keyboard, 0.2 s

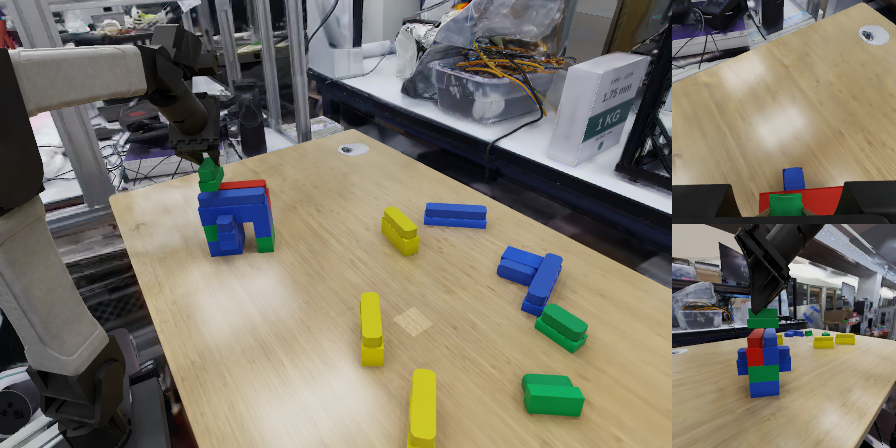R -249 324 709, 0 70 72, 100 -1 2, 22. Camera 514, -3 55 83, 100 5 0

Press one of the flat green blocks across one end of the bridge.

> a4 f4 q1 x22
